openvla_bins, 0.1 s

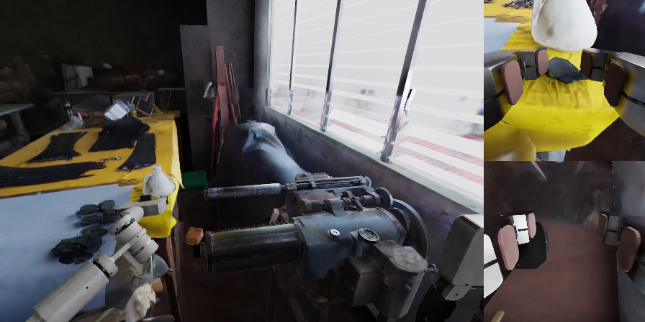R 448 360 489, 0 92 38, 100 2 -5, 101. L -402 181 1069, -16 2 99, 98 -7 16, 55. Base. Head 0 23. Camera 599, -1 -92 -38

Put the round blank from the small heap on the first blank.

128 128 128 128 128 128 255 128 128 128 128 128 128 166 128 128 128 128 128
